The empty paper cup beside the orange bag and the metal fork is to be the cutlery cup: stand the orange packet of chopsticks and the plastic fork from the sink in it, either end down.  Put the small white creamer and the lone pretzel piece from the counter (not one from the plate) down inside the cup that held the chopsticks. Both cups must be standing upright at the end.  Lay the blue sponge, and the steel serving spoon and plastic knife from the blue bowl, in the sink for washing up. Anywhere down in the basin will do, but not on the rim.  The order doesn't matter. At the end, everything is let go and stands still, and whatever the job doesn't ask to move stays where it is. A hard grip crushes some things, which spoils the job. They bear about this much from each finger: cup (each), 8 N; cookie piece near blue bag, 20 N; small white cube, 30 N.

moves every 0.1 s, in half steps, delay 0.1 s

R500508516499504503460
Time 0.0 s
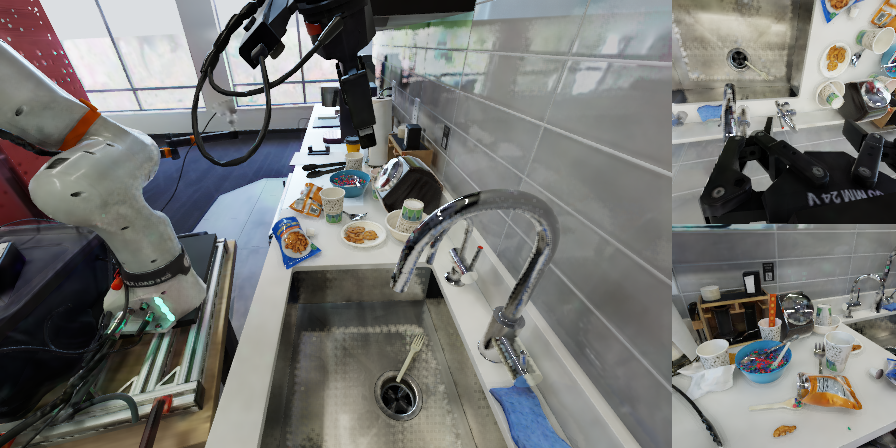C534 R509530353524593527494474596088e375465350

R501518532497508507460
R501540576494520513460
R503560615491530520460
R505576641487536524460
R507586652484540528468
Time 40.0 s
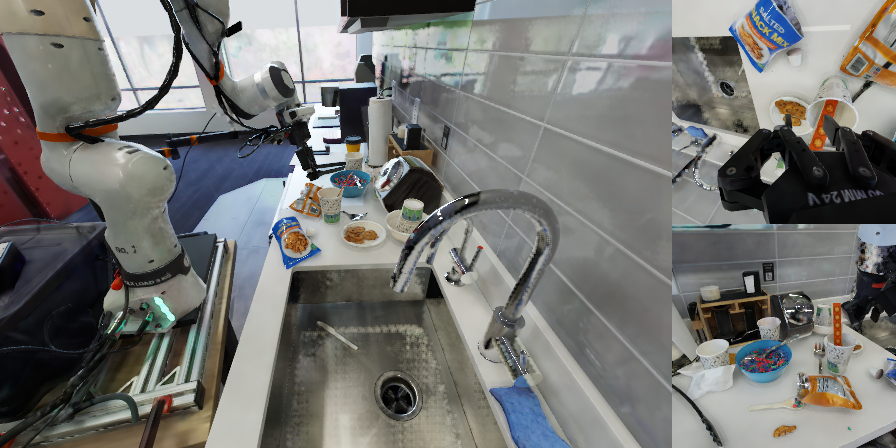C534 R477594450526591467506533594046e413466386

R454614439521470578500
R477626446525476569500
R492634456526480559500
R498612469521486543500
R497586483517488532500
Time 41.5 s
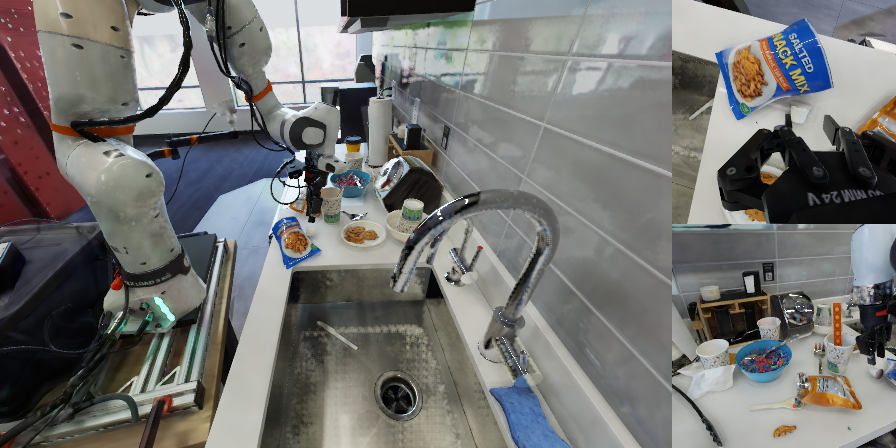C534 R472621439478596486474508596046e427472392

R495500499
hold
hold
hold
hold
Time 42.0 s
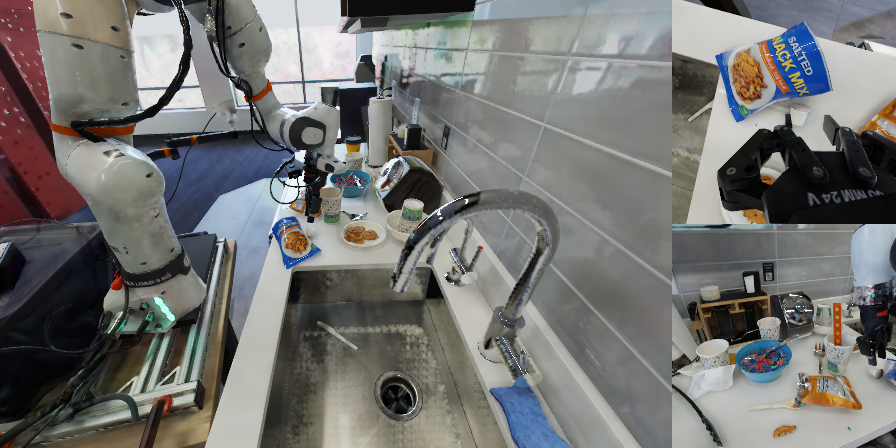C534 R471621439477596486474508596046e427472392

hold
R502508496504504500500
R503518493508506498500
R502538487514508496500
R502558480518512494500
R498566478515510494500
R495568480510506494500
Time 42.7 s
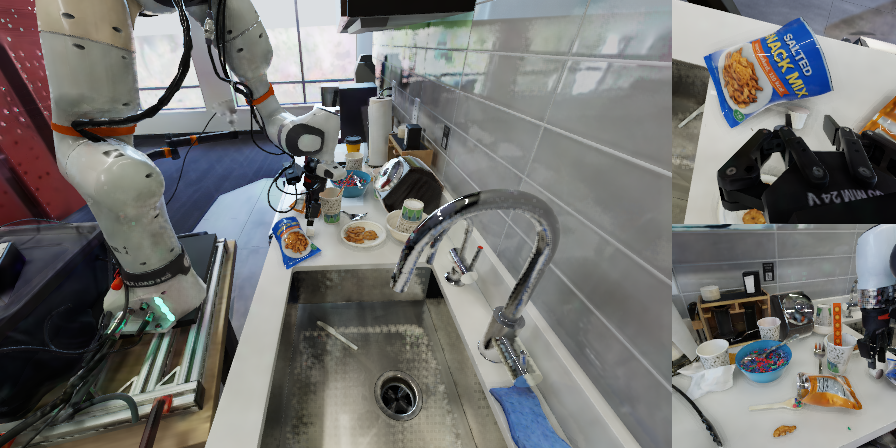C534 R470626438476597492479502598046e428473392

R493554488507502496500
R491542496
R496524500
R500514500
R504506500
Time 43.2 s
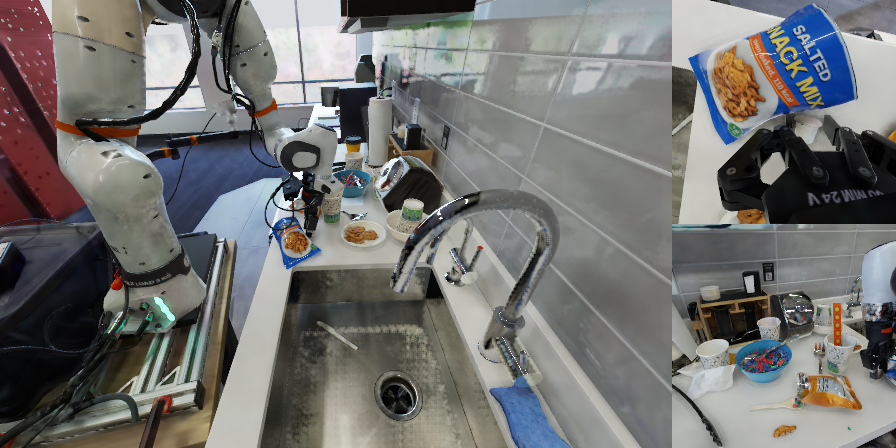C534 R468634436477597495481501598046e431476395

R506504499
R506504499504500495486
R504504500502500496486
R502504499502500496489
hold
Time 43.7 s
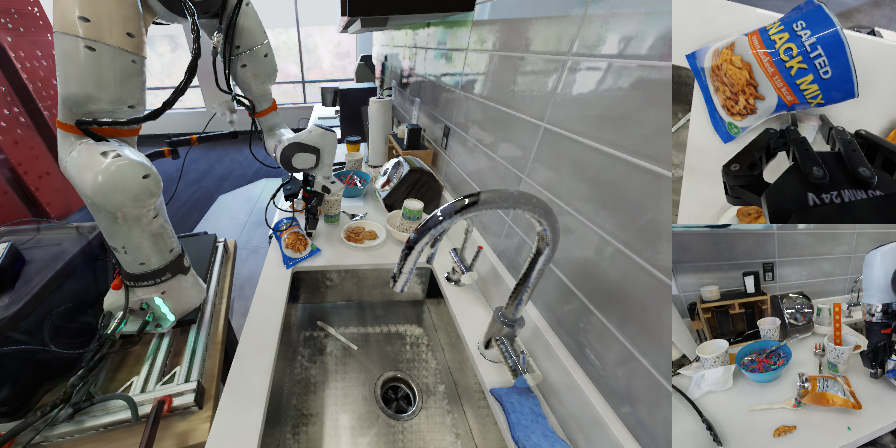C534 R469634437478597496481500598034e431476395

hold
R500502496
R500502496
R500502496
R500502496
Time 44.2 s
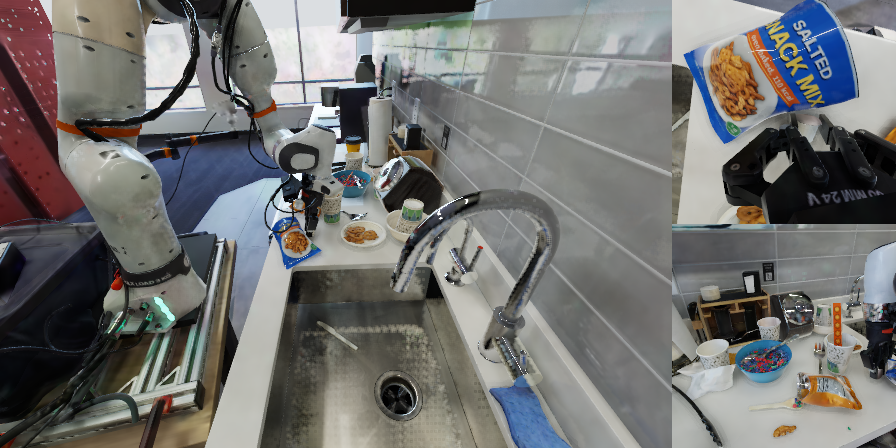C534 R469634437479598497481499598034e431475394

R500502496
R500502496
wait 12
R501492497
R502482496
R505452497
R508422498
R503378510501502502500
R496344521501506502500
R493322539503512501500
R493314551502516499500
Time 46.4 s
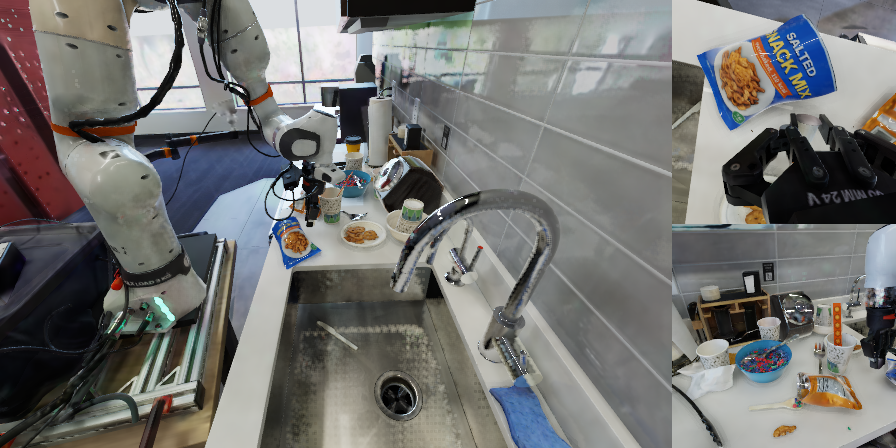C534 R470622439479598499481497598034e426471389

R514342573499518498500
R535374593496520498500
R570422617493522497500
R596458634491522496500
R615486646487522498500
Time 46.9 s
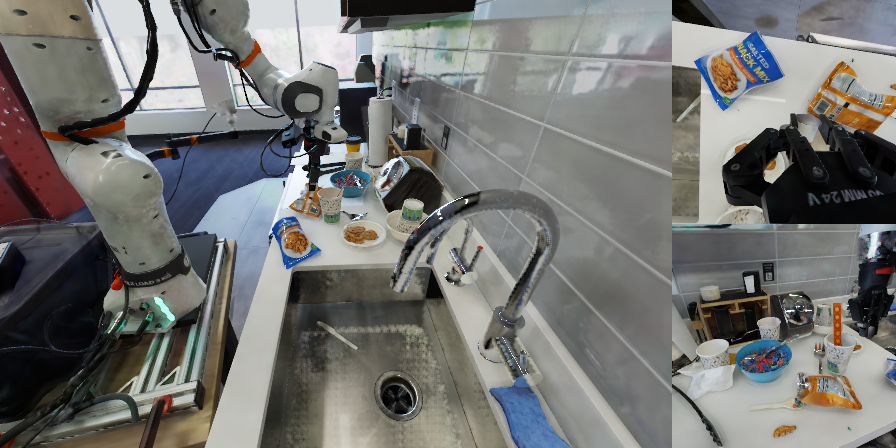C534 R476597453482598505491494599034e419466382

R625502654486524499500
R631508657485526498500
R635506659486526497500
R642506648486536492500
R647504636486544488500
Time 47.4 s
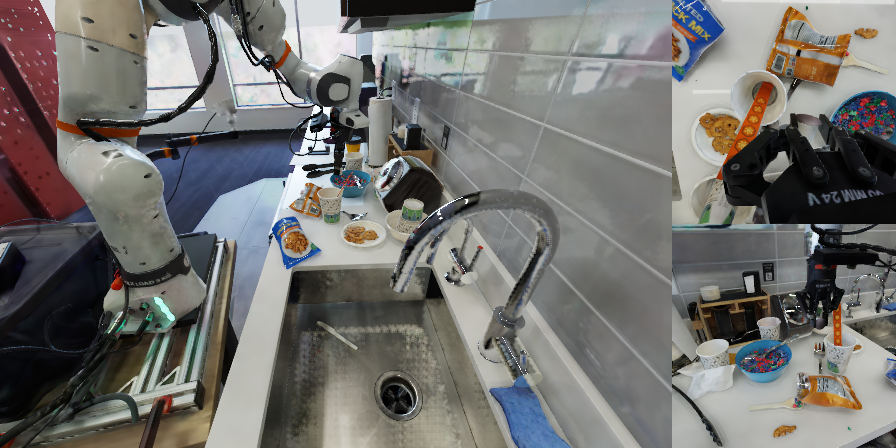C534 R497597478485599505505496600034e432479398

R658506613486560480500
R665508597485572474500
R659508580485576472500
R648506568485576472500
R613502556487562478500
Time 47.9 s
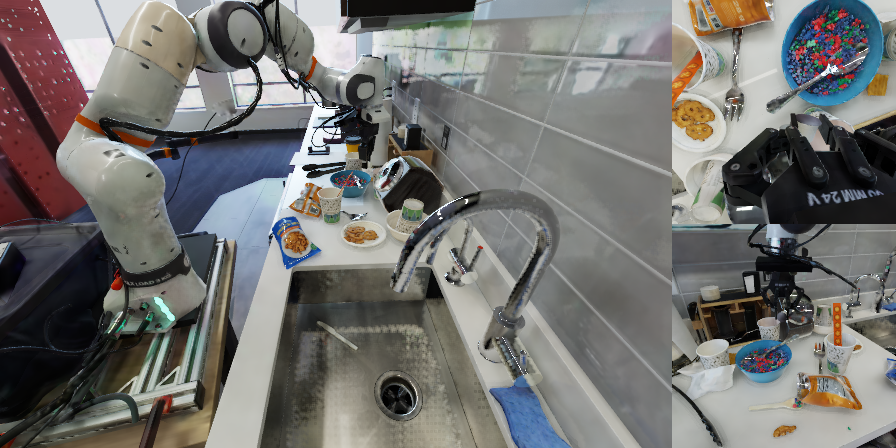C534 R526600495499600504543497590034e443498412

R582498547489546481500
R545492536490528487500
R521486527492516491500
R507482519491510493500
R499478514492506495500
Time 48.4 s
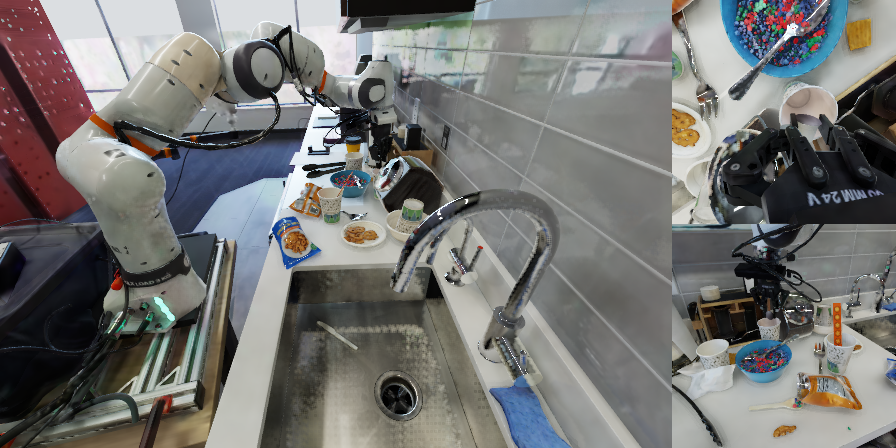C534 R539603500507600502562494579034e448513418

R496478509491506496500
R495480508491504496500
R496482509493504497500
R498488508
R500494504
